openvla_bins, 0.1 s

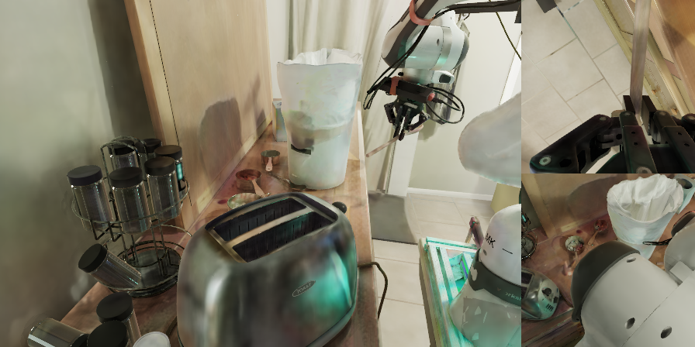R 420 -117 994, -5 84 54, -69 -42 58, 13. Camera 426, -2 -90 -43

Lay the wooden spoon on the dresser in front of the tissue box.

126 124 137 128 128 128 0
